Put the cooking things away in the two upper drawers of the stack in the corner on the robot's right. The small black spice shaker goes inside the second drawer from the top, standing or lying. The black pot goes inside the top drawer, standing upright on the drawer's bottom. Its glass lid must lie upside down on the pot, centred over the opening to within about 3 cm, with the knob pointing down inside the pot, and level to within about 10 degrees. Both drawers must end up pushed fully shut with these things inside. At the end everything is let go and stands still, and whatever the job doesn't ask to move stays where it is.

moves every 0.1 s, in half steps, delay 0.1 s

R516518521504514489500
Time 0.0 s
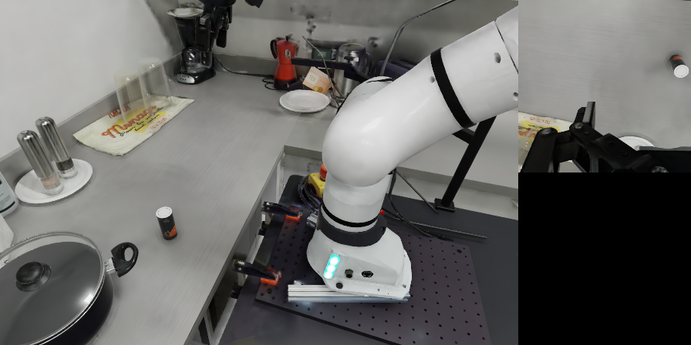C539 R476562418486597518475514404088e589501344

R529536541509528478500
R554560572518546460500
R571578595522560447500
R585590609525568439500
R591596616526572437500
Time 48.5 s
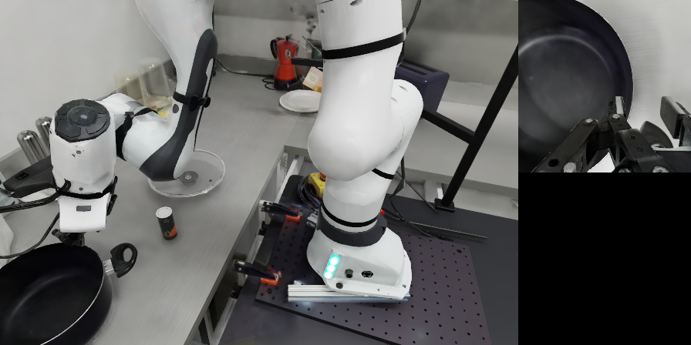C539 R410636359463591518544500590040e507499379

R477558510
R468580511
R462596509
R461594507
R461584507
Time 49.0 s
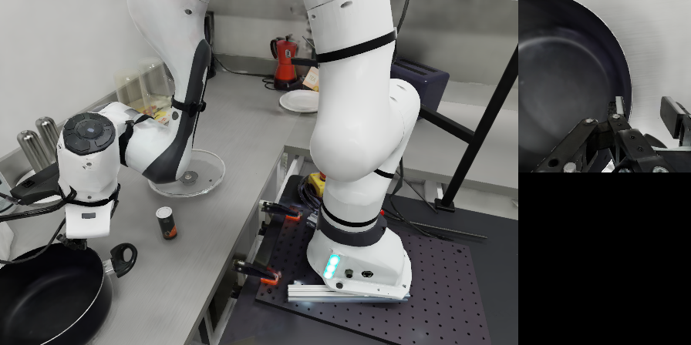C539 R407643361462591518543500590040e502503382

R464568504
R469554503
R474542501
R478534500
R483526500
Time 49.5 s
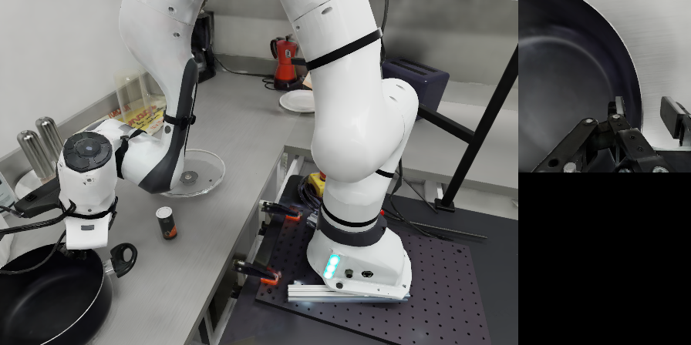C539 R403652362463591516543501590040e494511386

R487520501
R491516501503504499460
R493514502503504499460
R493514502503502499463
R493514502503502499472
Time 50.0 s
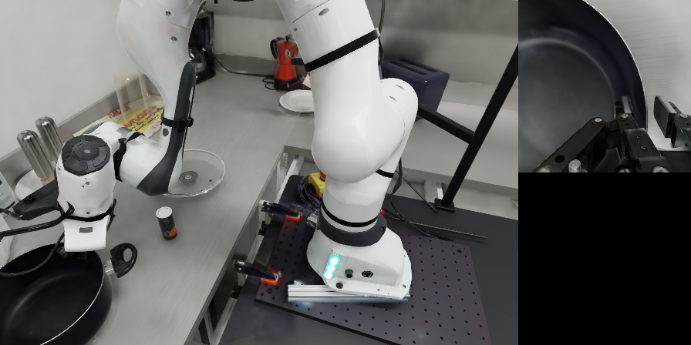C539 R402653362463591517543501590023e493512387

R494514500500502500481
R496510499500502500490
R500508500500502500495
R502508501
R502508501
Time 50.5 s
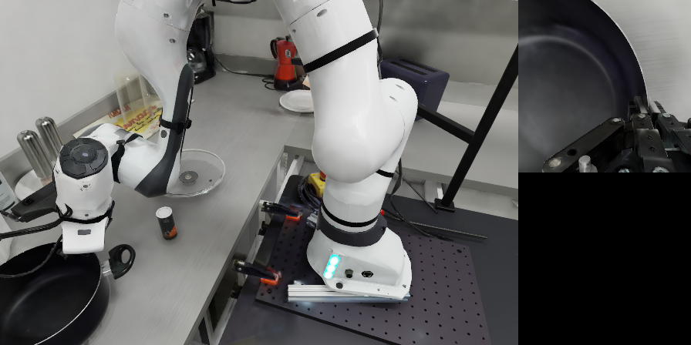C539 R401654362463591517543501590004e492513387

R502508501
R502508501
R502508501
R502508501
R504488501
R506466502
R506430502
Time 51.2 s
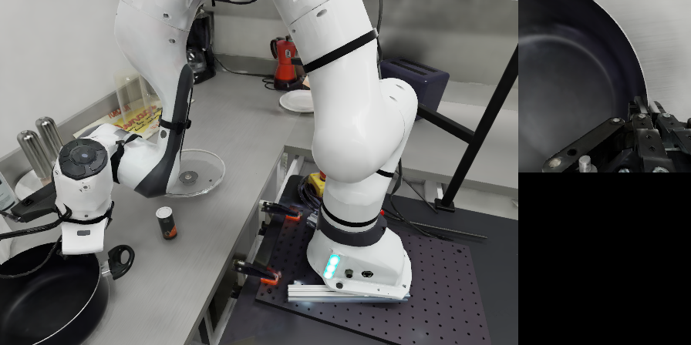C539 R401654362463591518543500590004e493513387

R506392502
R505368504
R509358505504496501496
R509380505505496504496
R511406504504496506496
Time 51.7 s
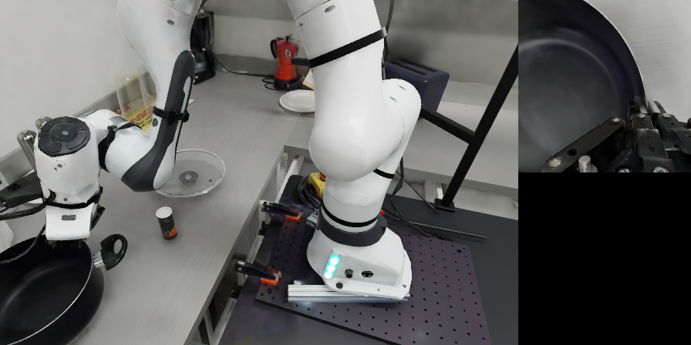C539 R400644362466593517546501589004e497508386

R511432504504496506496
R510448502502496505496
R506454502500496504496
R500452500500496506496
R495452502500496506496
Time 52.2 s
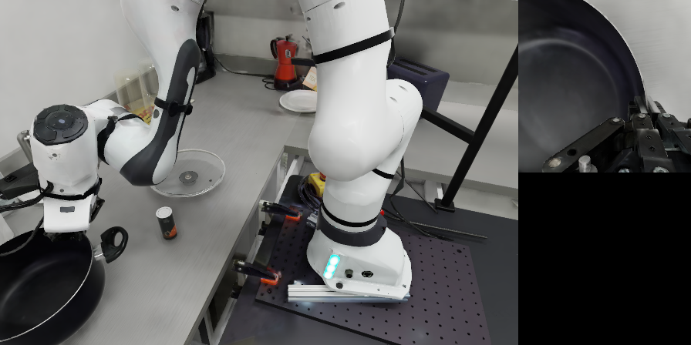C539 R402640362467592518545499589004e501504384

R493456502500496506496
R493466502500498506496
R495478502
R497492501
hold
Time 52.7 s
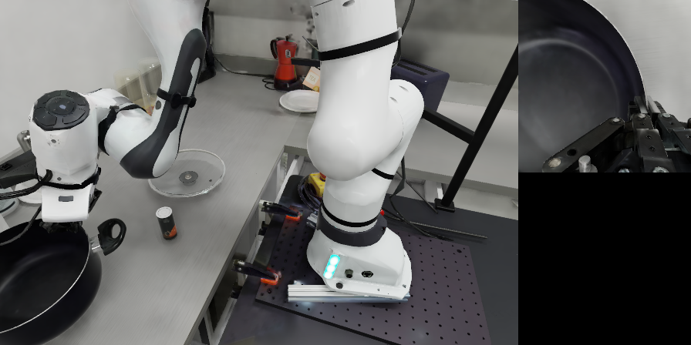C539 R402633362464591518544500590004e505501381

R496506499
R496506499
R494506498
R494506498
R494506498
R494506498
R494504498
R494504500
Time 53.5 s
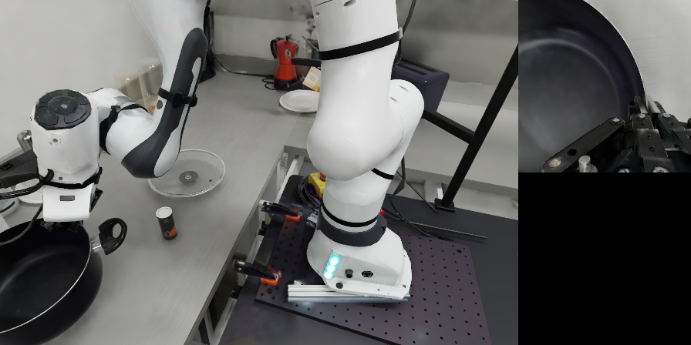C539 R402634362464591518544500590004e505501381

R494502500
R494500500
R496498500
hold
hold
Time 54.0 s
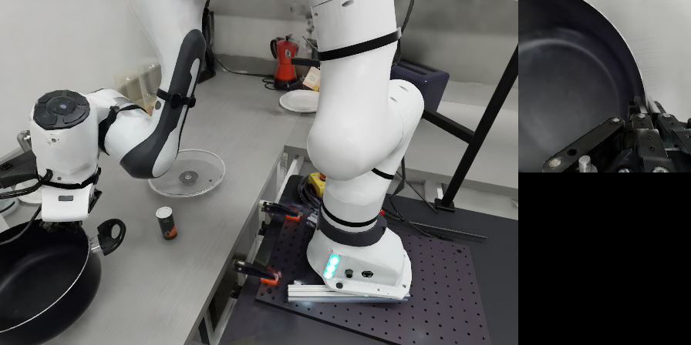C539 R401634362464592517544501590004e505501382

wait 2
R522496521504508500496
R544492542505516498496
R580484576510530495496
R613476603515540495496
R635466624519550494496
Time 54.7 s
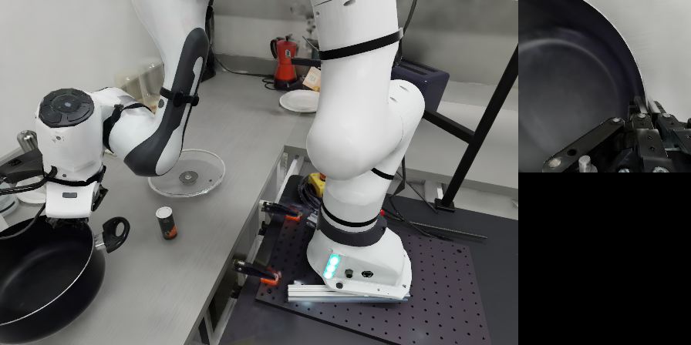C539 R405634367466592519551501586004e507500381

R646458633523556496496
R642450633522560500496
R633444630522560504496
R617440626519560507496
R608438622518560509496
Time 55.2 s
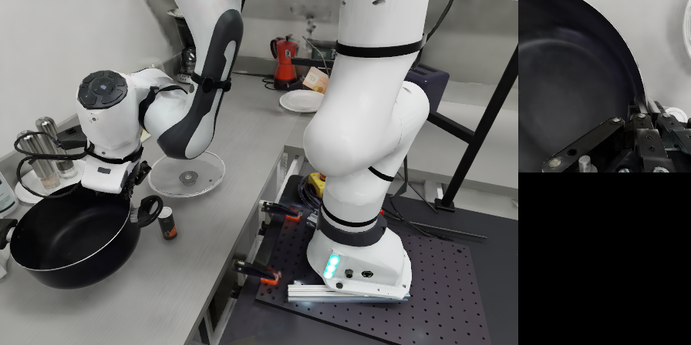C539 R424630388476591534576496565004e520492372

R600442613515560510496
R597444605513560511496
R598452597510560512496
R598456591508560512496
R597460584508562514496
